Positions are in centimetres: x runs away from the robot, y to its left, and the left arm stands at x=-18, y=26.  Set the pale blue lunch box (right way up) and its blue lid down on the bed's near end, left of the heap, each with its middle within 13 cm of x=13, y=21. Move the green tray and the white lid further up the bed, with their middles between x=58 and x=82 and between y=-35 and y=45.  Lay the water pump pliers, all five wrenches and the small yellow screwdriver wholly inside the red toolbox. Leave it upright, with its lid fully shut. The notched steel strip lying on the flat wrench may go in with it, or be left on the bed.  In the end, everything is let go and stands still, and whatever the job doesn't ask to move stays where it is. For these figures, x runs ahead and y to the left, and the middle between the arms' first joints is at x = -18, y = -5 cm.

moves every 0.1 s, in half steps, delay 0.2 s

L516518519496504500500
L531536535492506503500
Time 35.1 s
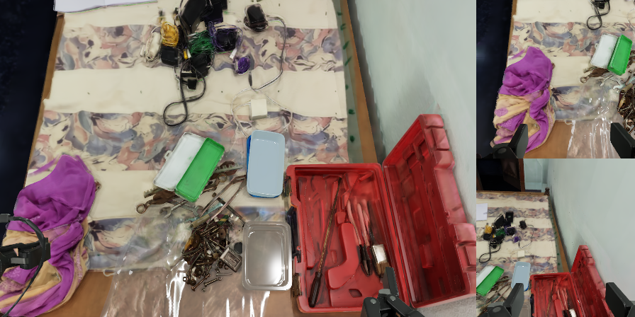C566 R549606270517556581599489487088 L401683296500588548600499501088

L556562561488512503489
L565572572486514503489
L574582584484516503483
L574582584482516504493
L574580584482516506487
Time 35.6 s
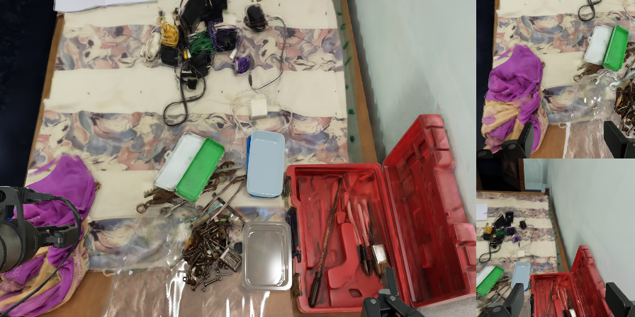C566 R549606270517556581599489487088 L410694307502591541600500494077

L572578584482516504493
L574578584484516503486
L574580584484516503493
L574580582484516505487
L574580582484516505493
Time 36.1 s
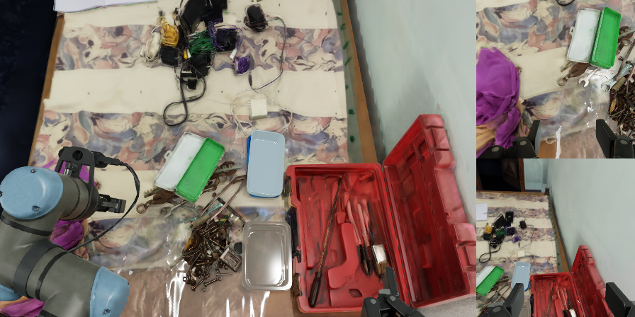C566 R549606270517556581599489487088 L427713326503596527598502482059

L574580584484516503486
L574582584484516503493
L574582584482516504486
L576582581482516504493
L574580582482516504486
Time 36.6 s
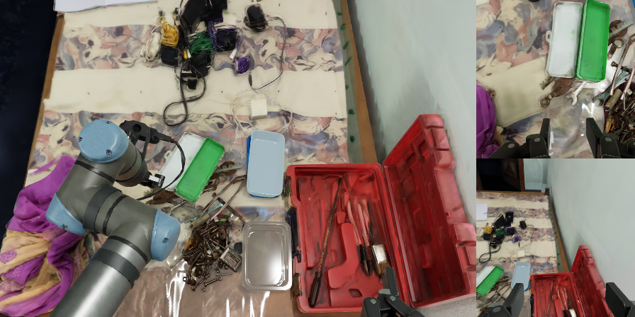C566 R549606270517556581599489487088 L442729343503599516596502470043

L574580582484516503493
L562568569486514503488
L551558556488512503500
L527532530494506503500
L513514513
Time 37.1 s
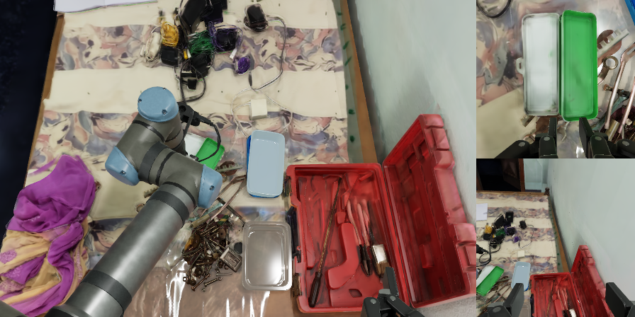C566 R549606270517556581599489487088 L458747362501600502591500459028

hold
hold
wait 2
L508520517499500508500
L513542535498502518500
L519576553497502528500
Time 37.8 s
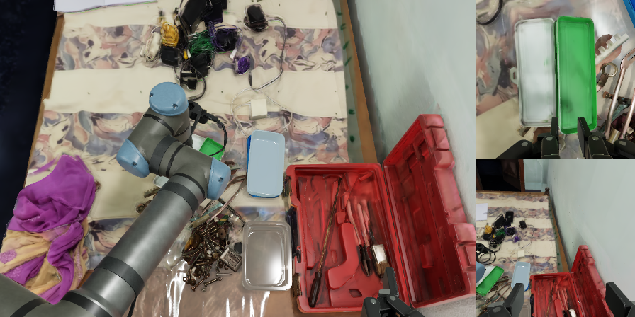C566 R549606270517556581599489487088 L461752365499600500590500456024

L519592558497502530500
L512592543498500522500
L500580522499500512500
L494554505
L494538501
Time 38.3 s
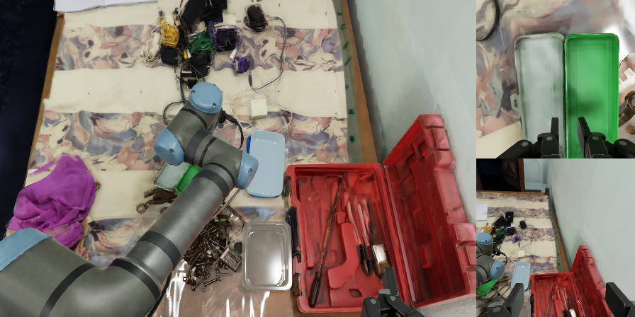C566 R549606270517556581599489487088 L465768376481598498588516455024

L496518500500500500476
L496510500500500500476
L498504500498500500478
L498504500498500502494
L498504500
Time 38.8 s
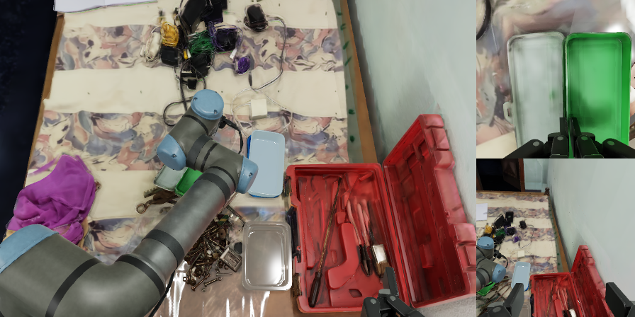C566 R549606270517556581599489487088 L464773376480598499588517455004

L498504500
hold
hold
hold
L500480498
L500458498
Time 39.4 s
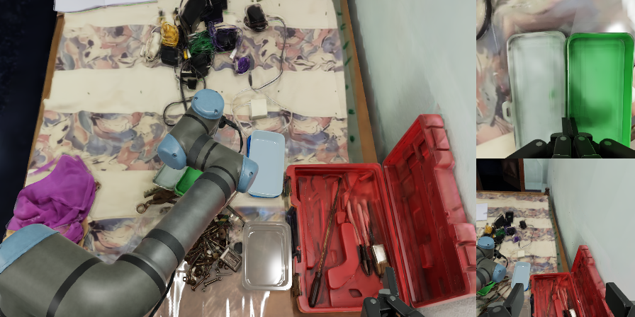C566 R549606270517556581599489487088 L464774376480598498588517455002

L500438500
L502432502
L502456502
L500478500
L500494500
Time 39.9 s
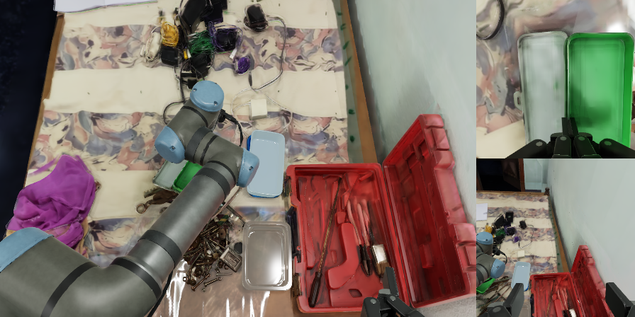C566 R549606270517556581599489487088 L464765376479598498588518455002

L500496500
L502496502
L502496502
L500496500
hold
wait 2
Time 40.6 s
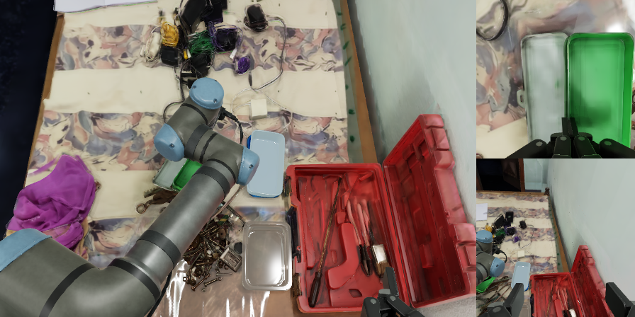C566 R549606270517556581599489487088 L464763376479598498588518455002

hold
L471500513502494496499
L440500528501490494499
L398500545503482492499
L380500553503480492498
L365504557503476490498
L365504559501478490499
L365506559501478490498
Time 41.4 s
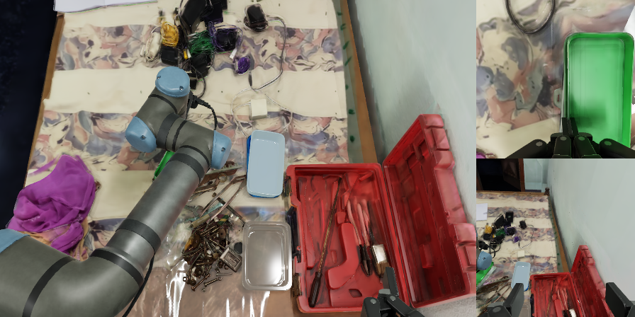C566 R549606270517556581599489487088 L446762384485599498593513466002

L367506556503478490499
L365506557503476490498
L365504557503476490498
L365506557501476490498
L367508556501478490498
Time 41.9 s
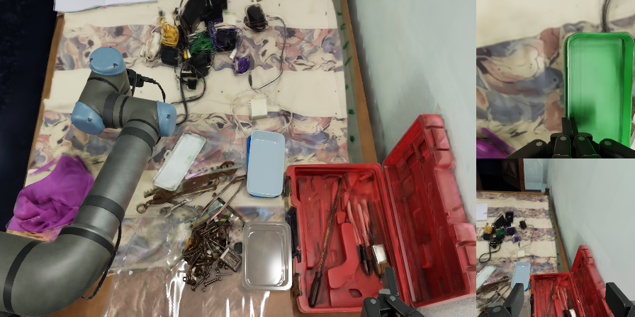C566 R549606270517556581599489487088 L415762397494600498598506483002

L380528551501480492499
L394550544501482494499
L432576526502488496499
L459586518502494496498
L488574505
